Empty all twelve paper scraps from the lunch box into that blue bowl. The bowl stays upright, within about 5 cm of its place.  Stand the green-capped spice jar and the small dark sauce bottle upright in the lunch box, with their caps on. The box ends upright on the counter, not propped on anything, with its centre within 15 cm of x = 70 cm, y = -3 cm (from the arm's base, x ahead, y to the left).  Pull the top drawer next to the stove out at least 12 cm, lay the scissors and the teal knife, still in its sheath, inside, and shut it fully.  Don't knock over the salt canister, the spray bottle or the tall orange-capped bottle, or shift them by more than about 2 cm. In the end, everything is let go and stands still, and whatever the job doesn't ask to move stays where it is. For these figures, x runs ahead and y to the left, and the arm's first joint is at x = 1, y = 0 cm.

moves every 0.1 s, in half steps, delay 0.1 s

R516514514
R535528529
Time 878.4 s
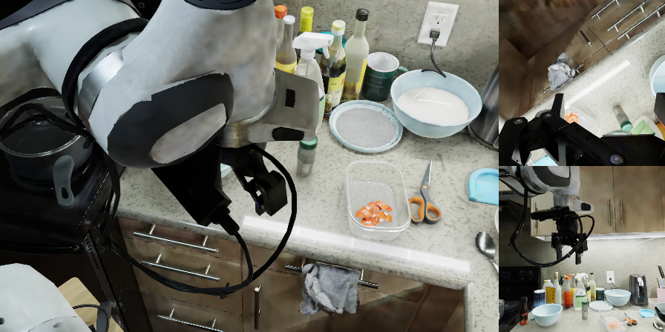C547 R497633359503597523435484574089e403584269

R562552555
R585574573498500499500
R600592589498498499500
R612600598
R620604600500490500495
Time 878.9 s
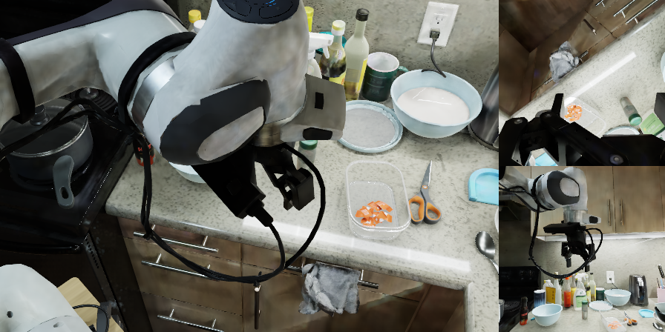C547 R510645371506597522436487575089e415575279

R624598600500488500495
R631594598502484501488
R636592595504482499493
R642590593507476498484
R647592589508472496490
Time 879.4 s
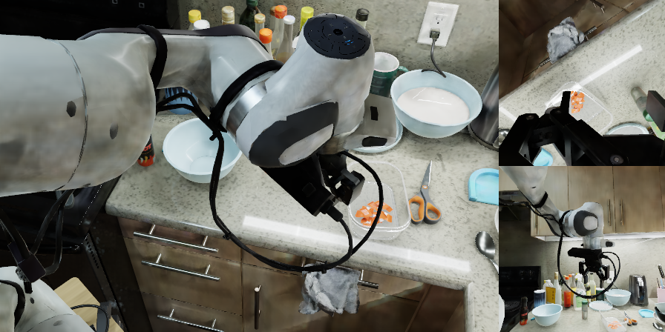C547 R532663386505597524429486569074e438565300

R649594585508468494482
R651596584509464492490
R650600581510458491484
R650604581512452489493
R646610580513446487490
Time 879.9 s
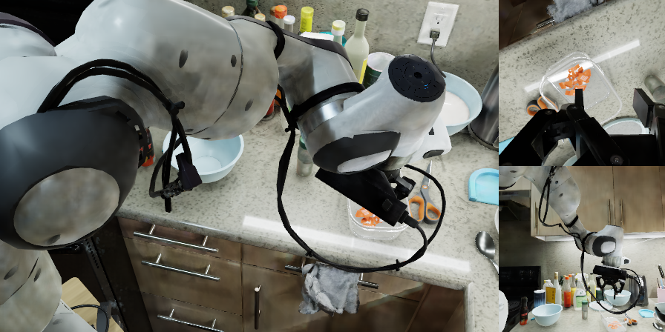C547 R553679398502595530417484553050e459568322

R647614576515442486500
R635610569515440486494
R619604566517440487500
R597584556518448491500
R576564549517456493500
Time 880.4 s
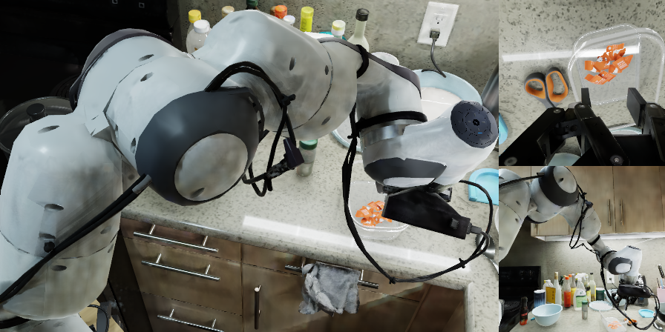C547 R575700408498593537403490521042e480582342

R550532538514470496500
R530508529511482498500
R516492522509490499500
R505484516508494501500
R502484513508496503500
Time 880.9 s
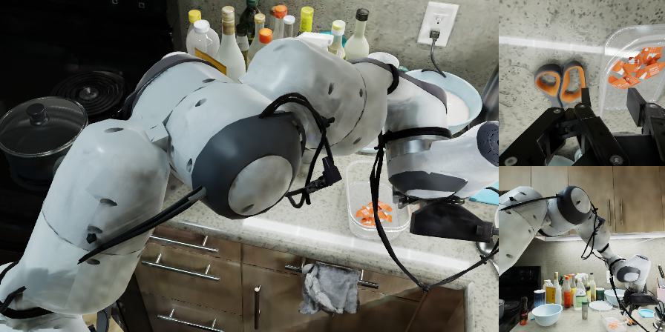C547 R583708413495592540400492506042e490592345

R499488508506496502500
R501492504
R499496502
hold
hold
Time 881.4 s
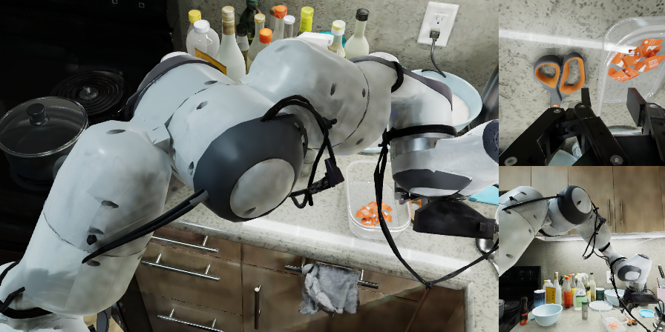C547 R583706414494591542400491504042e490592345

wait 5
R498518506
R497534514
R495548520
R500556523
R507556523
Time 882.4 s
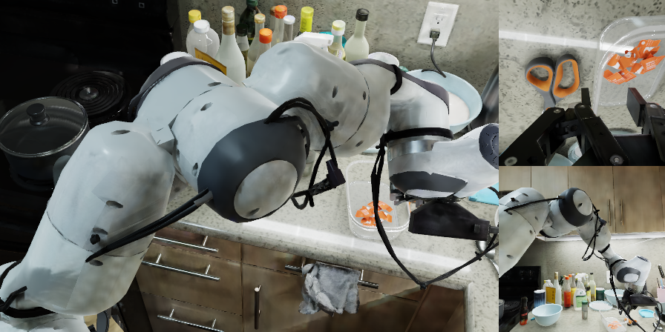C547 R581711416491590542401489503042e491594346

R511552525
R513536517
R514520513500502494500
R514508507500502494500
R513502505500502494500
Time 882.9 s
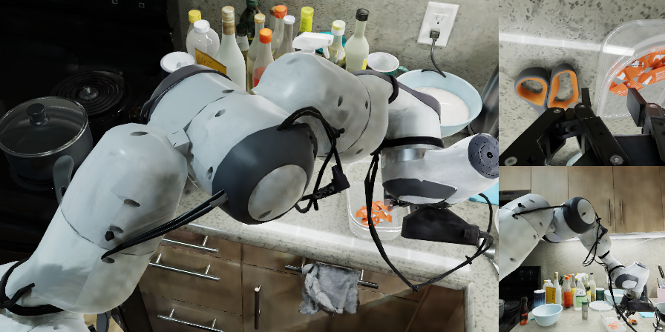C547 R580717418491590542401489504042e493598348

R511502504499502496460
R511504504499502496460
R508504503499502496462
R506506502499502497473
R501504503501500498484
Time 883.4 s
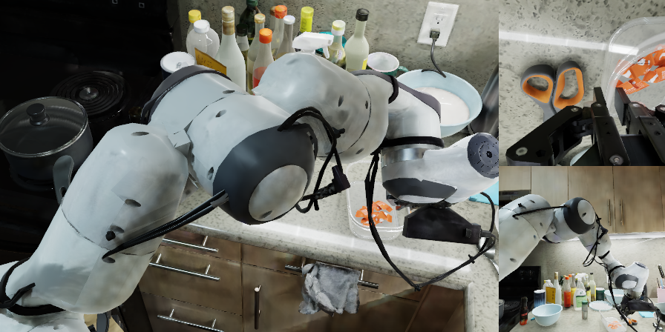C547 R582717419494590542401491504007e493598348

R499504502500500500493
R502480501500500500493
R507458498500500500493
R510422497
R509390492
R502376488
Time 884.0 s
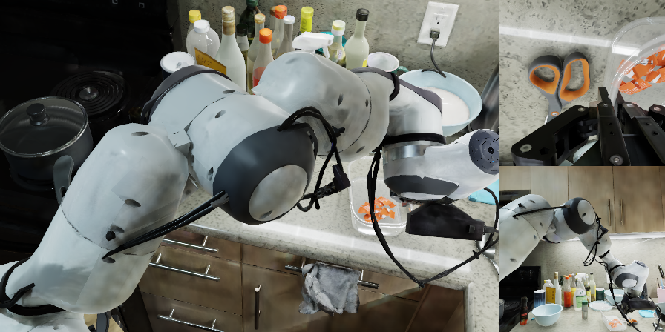C547 R585712420496590544400493504007e493597348

R491374482496502505493
R485406482494502506493
R479442480493502508493
R477472480493502508493
R480488478491502508493
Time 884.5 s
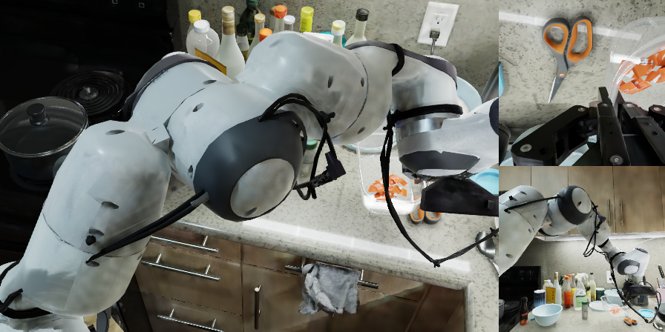C547 R586697421496589545400494503007e490592345

R480492478491502508493
R482490479492502506493
R485488482494502504493
R487486487
R488488492
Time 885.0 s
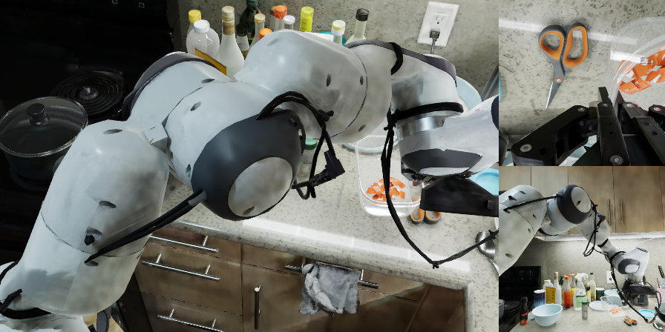C547 R585697419494590543400492504007e489591345

R491492495
R494498498
hold
hold
R504504501
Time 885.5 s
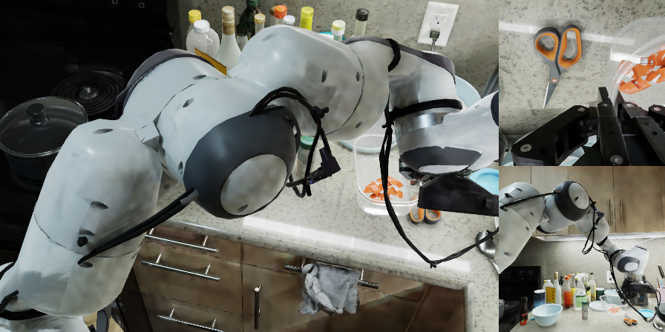C547 R583696418494590542401491504007e488589344

R506502502
R506500502
R506500502
R506500502
R506500502
R506500502
R479488506500504506493
R451476507498508512493
R406454510496514524493
R363436510495518534493
R332420508493522540493
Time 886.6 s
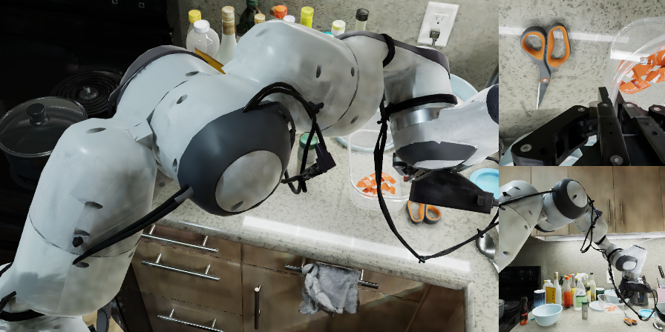C547 R578693420490590542402485509007e485587343

R317412505492524542493
R306422505493524540493
R299436505491524537493
R298462511491522533493
R295480518492518529493
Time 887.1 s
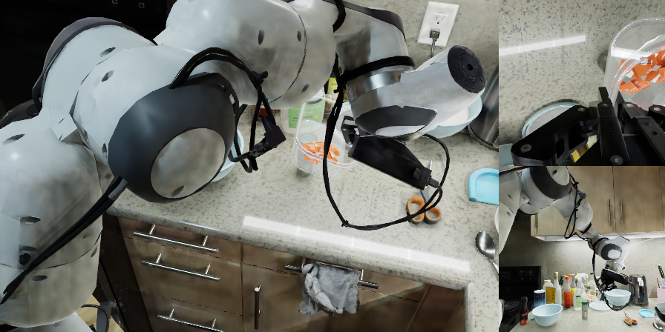C547 R543679425473588540411462524007e471575337

R296500523492518529493
R302512527492522529493
R308524529492528535493
R314532529493534540493
R320540527491538545493
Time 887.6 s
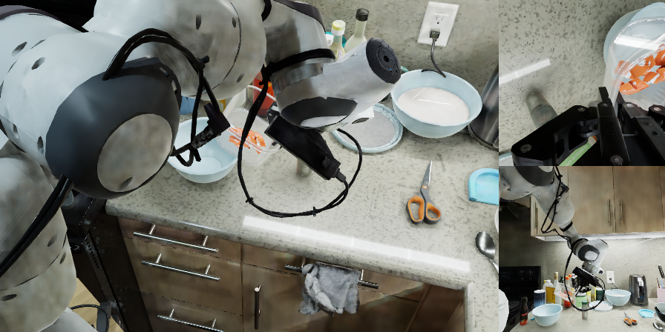C547 R506682431459583537424446537007e460570333

R325544524489540551493
R332534523489538557493
R339522525489536562493
R358500525492532571493
R372486528494528580493
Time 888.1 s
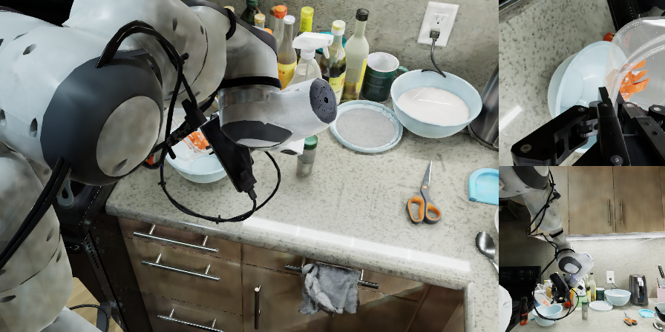C547 R476690435442570541453430553007e457570334

R407476530494528587493
R438474532495528589493
R479474531494528591493
R511474529496528592493
R538472532496528592493
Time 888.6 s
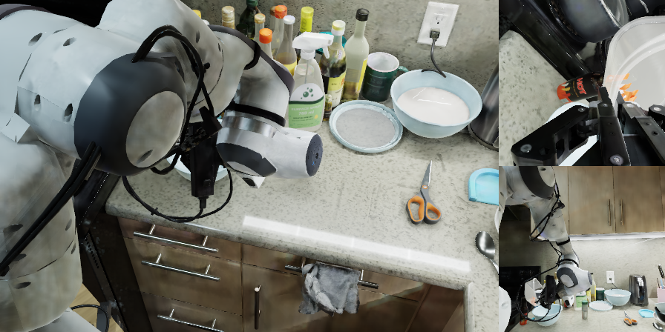C547 R457686436421536549501421561007e462573339

R552470535498528592493
R558470535498526592493
R558472535498526592493
R555476531499522582493
R551478530501520572493
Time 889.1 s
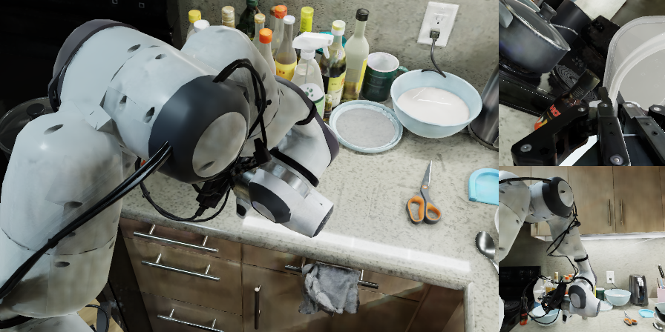C547 R463682438421495561550438560007e476583348

R540480526502514549493
R531482526502510530493
R526480524502506518493
R524478523504504512493
R523478520503504510493
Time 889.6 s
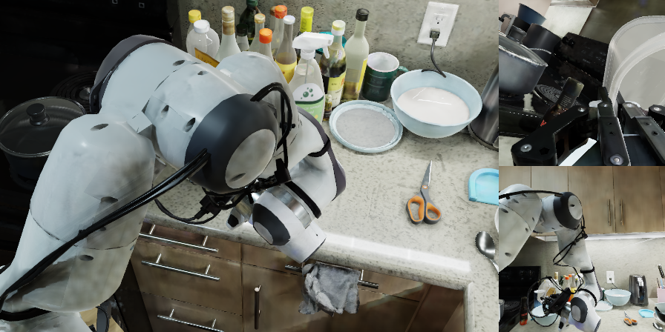C547 R465682439427479565566452558007e482590351

R521482518503506510493
R519488513504506508493
R514494507502504505493
R508500503
R501504503
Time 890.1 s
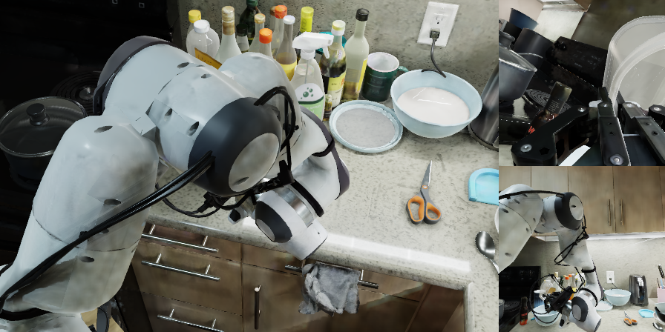C547 R468679441430475566569453556007e483590351

R497502501
hold
hold
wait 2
R519498494503496486493
R537496490503492473493
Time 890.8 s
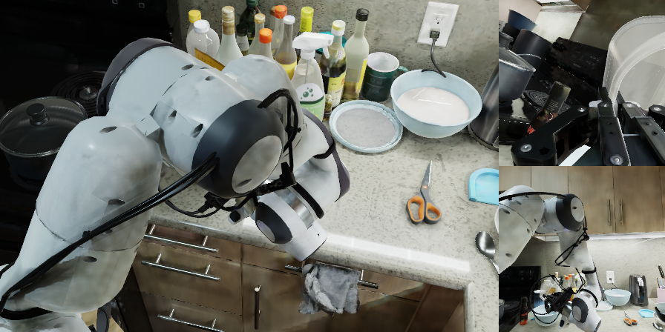C547 R468680441430474566569454555007e484591351

R569496477506486451493
R590496465508482433493
R610498455509478418493
R621496450510478410493
R624500445511476406493
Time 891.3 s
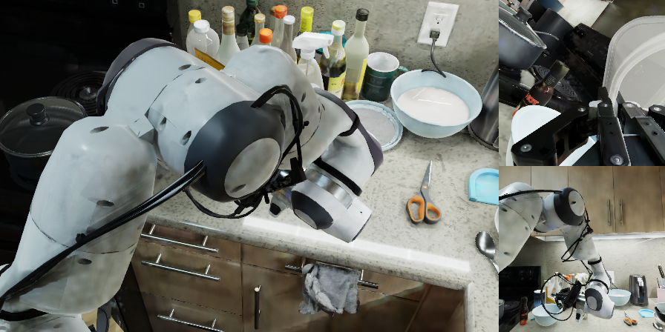C547 R483679438420493559549434558007e484589348

R624504441511476406493
R623512437513474407493
R626516435513474407493
R627520432513472407493
R630520428513472407493
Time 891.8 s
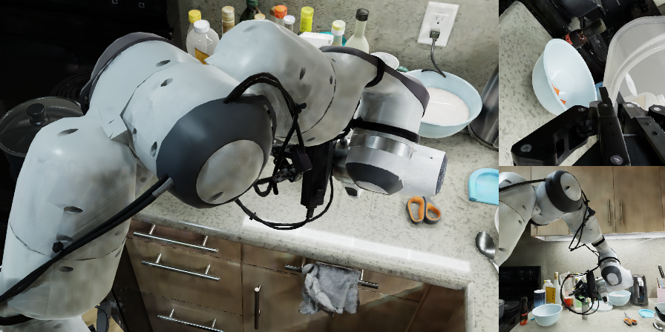C547 R509679427421538548494417556007e481583341

R632518425511472406493
R632516423511472406493
R632518425510470408493
R631518426512470409493
R626534440510470408493
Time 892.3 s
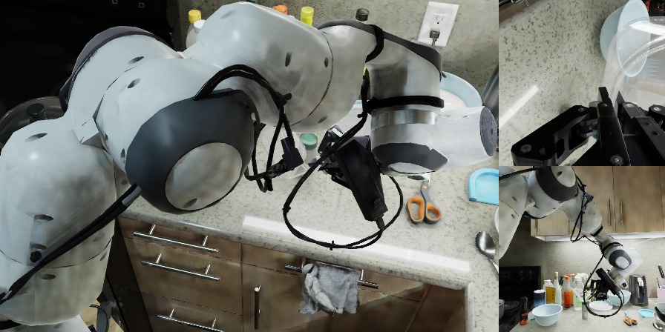C547 R533683416443570542448429548007e478579337

R622550451510470408493
R616572470508468408493
R611588485506468409493
R595592494503470418493
R585590506504472427493
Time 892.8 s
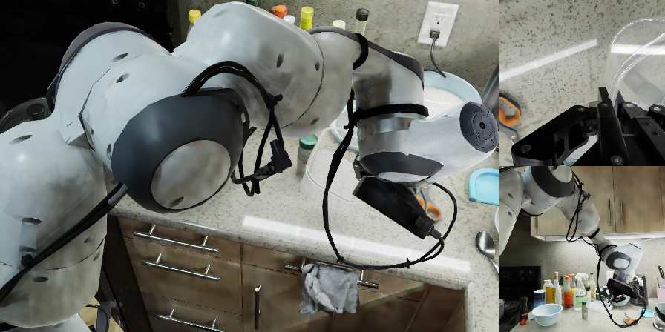C547 R559695410485590542411469534007e477578338

R561592508503478448493
R541594504502482465493
R526582498500486477493
R520566496500490483493
R518546498500492487493
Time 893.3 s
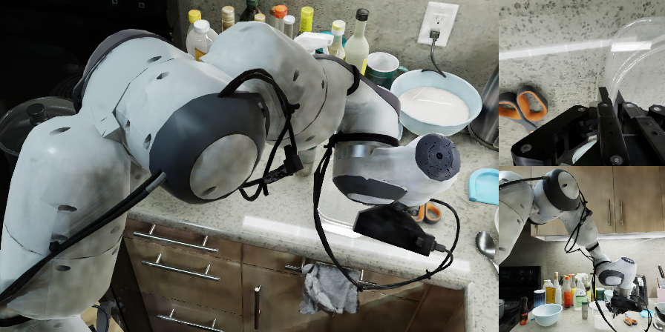C547 R565711411499590543405486528007e480583343

R519534500500492487493
R520516503500492487493
R520506503502492488493
R518502502499492489493
R517502500499492489493
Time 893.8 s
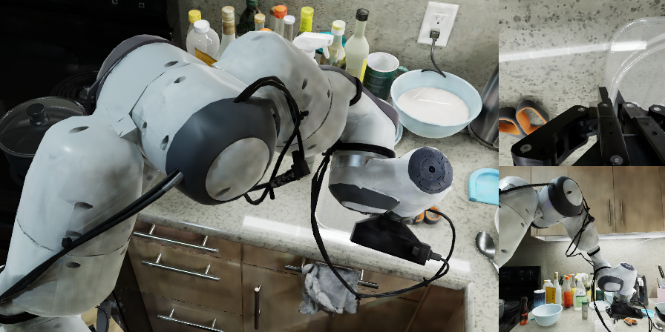C547 R565717411500590543405487527007e483586345

R517502500499492489493
R515502499499492489493
R513502500501494492493
R509504499499496496493
R507504498
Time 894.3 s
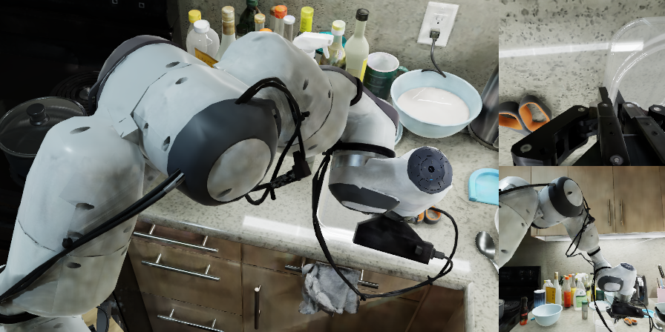C547 R567716411502590543404490525007e483586345

R505504498
R503504499
hold
hold
R499502497
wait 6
R499502497500500500535
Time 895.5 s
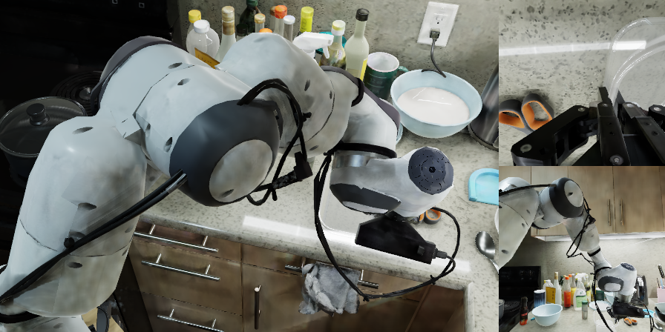C547 R567717412502590543403491524007e483586345

R499502497500500500535
R499502497500500500533
R498496499500500500522
R497464490500500500513
R496436480
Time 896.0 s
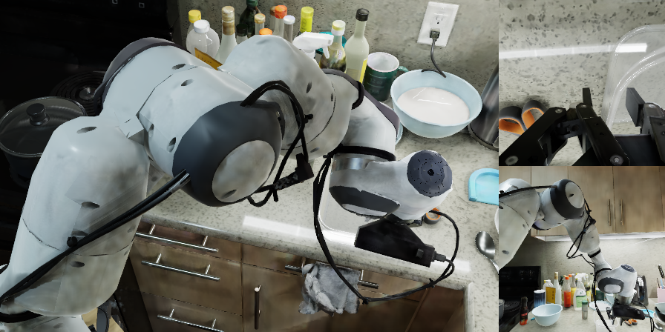C547 R567718411502591542403491524042e483586344

R479402457502502507500
R453374440502508513500
R409376426503516528500
R372386422502524539500
R338426436500530544500
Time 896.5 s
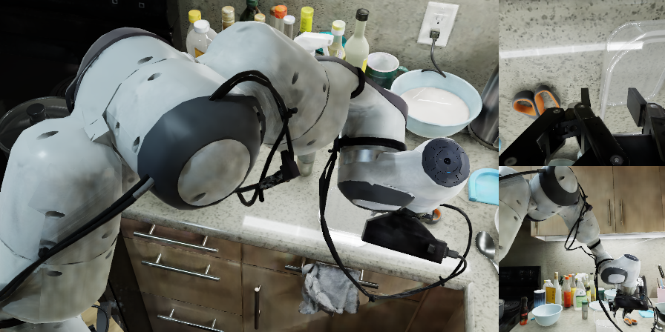C547 R564703403499591542405485528042e477579338

R321462449499536546500
R303498464496542549495
R291520475495546551495
R285528485495548551494
R288528491497552552500
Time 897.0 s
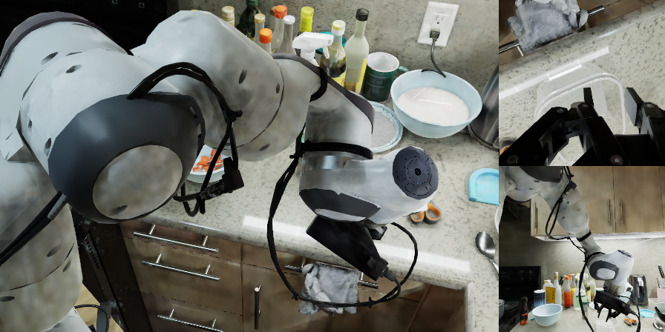C547 R538703397485589542419464547037e466571329

R294528491498554550500
R303530489498554550500
R310542492498554548500
R318552495498554548500
R329566499500552549495
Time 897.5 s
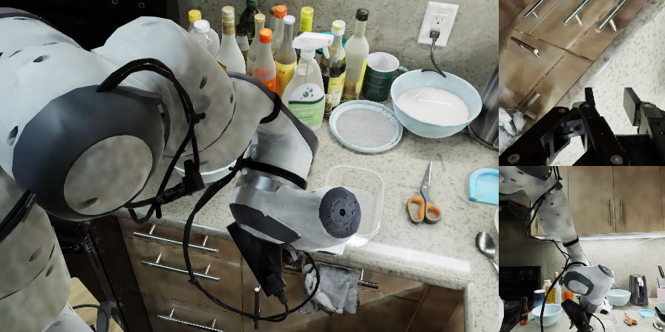C547 R499714396469581549455442568035e460569329

R338580504500550551495
R349596509504548550500
R355610516508546551500
R364616525515540549500
R374620533519534549500
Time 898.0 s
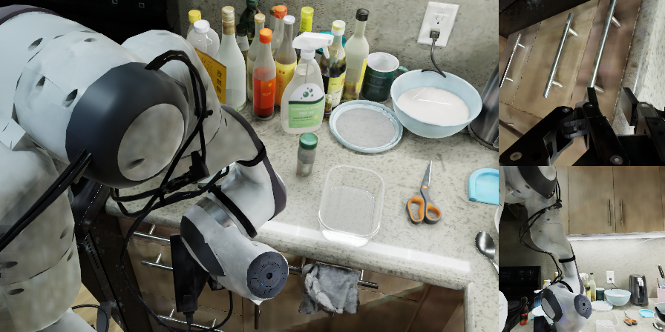C547 R472729397462570560493433574030e463573338

R402608553531516538500
R427596570543500528500
R465572579556494515500
R490554579563492507500
R509532560557496500500
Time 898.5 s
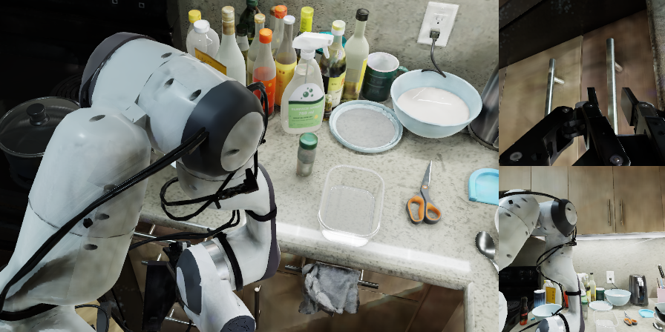C547 R452744405451546574510419557030e480594357

R518514540550500496500
R518502523533502496500
R514492513520502498500
R509488510510500501500
R508484509508500503500
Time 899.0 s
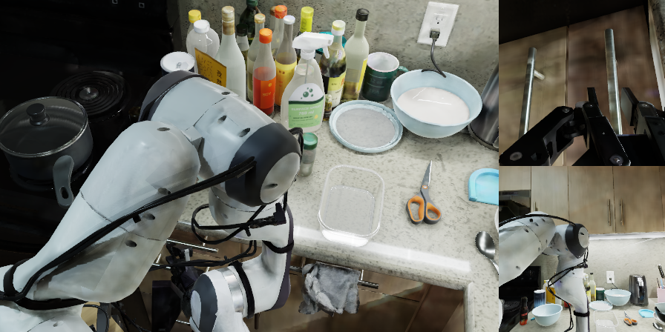C547 R454749411451529582508408537030e490610362

R506482506506500502500
R505484504
R504486501
R504490499
R505492498
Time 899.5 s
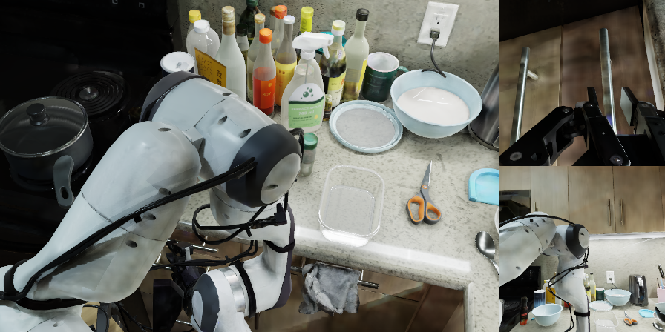C547 R454748412451527583508407535030e491610362

R505494498
R503496497
R503496499
R500496500
R498496499
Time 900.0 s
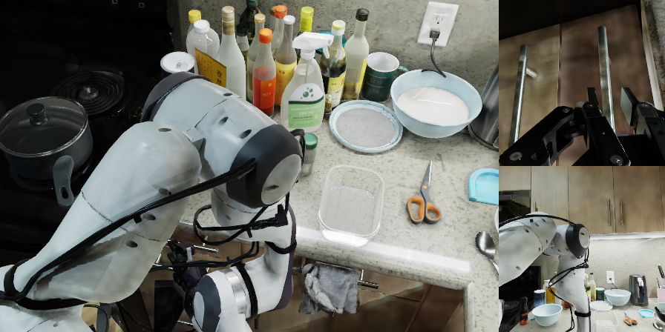C547 R455747412451527583508407535030e491610362

R498496499
R498496499
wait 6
R503508516504502499500
R507512530510506497500
R509516541513508494500
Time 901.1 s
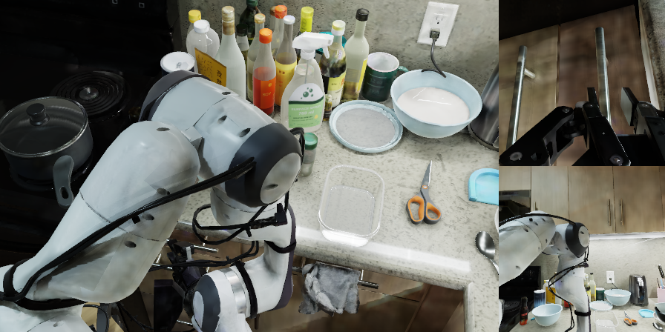C547 R454746412451526583508406534030e491610362

R511524548515510493500
R508528539513510492500
R504532527510508495500
R504528520508508494500
R503526516506506496500
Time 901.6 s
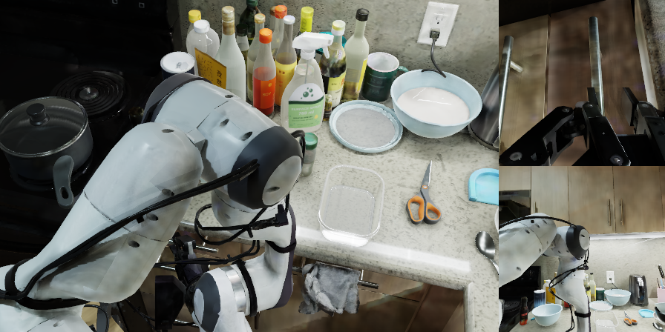C547 R455746416453523586508405529030e491611362

R504524514504506495470
R502522511504506495470
R501520509503504497474
R502510513505502498485
R499506504494502500488
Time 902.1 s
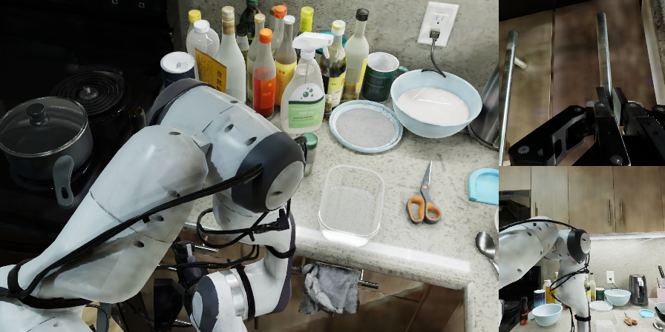C547 R456748417456522587507404528012e492614363

R498508495482504502488
R494508481467506504488
R490508467453506507490
R486508449437504510490
R482508430424502512490
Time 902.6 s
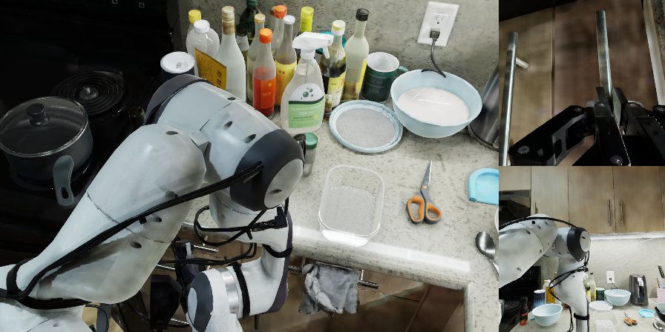C547 R456748417459527587510407534012e490610362

R477508407415502513490
R473510387411502512490
R471510363410506509514
R470512346413508506508
R472512330420510500509
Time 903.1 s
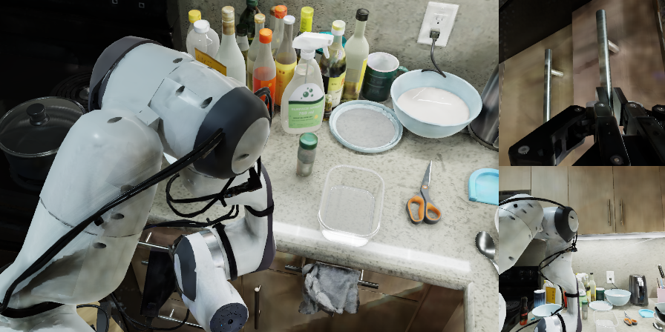C547 R453749407457559568518432571021e478593358

R476506325428512494500
R479508320436512489500
R484506319445512488500
R489506334453510488500
R494504350460510488500
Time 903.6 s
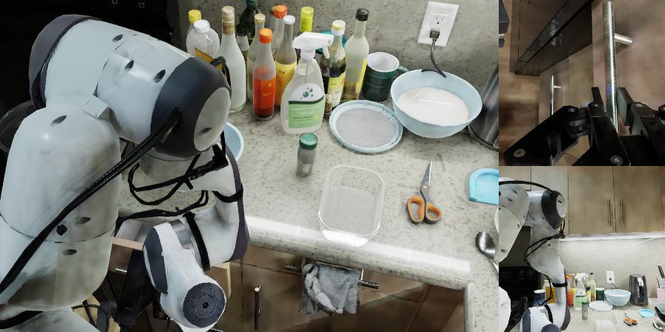C547 R449749386463578551521453586021e468584354

R501504386469506492500
R505500417477504492500
R509498444483502494500
R510494459487502494500
R510494463489500494500
